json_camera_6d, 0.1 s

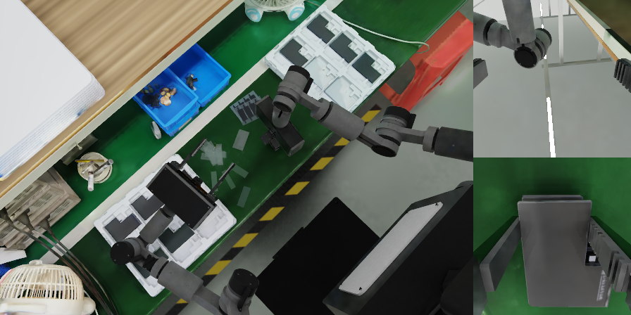R 120 -55 1204, 4 22 97, -58 -79 20, 43. L -48 -6 965, 65 -76 -9, -75 -65 10, 87. Camera 1187, 0 -25 -97
{"right": {"position": [0.120, -0.055, 1.204], "rotation": [-0.812, 0.575, -0.099, -0.583, -0.788, 0.199], "gripper": 0.043}, "left": {"position": [-0.048, -0.006, 0.965], "rotation": [0.132, -0.001, 0.991, -0.750, -0.654, 0.099], "gripper": 0.087}}

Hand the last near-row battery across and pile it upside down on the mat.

{"right": {"position": [0.119, -0.055, 1.207], "rotation": [-0.811, 0.577, -0.097, -0.584, -0.786, 0.204], "gripper": 0.032}, "left": {"position": [-0.048, -0.006, 0.965], "rotation": [0.131, -0.001, 0.991, -0.750, -0.654, 0.099], "gripper": 0.086}}
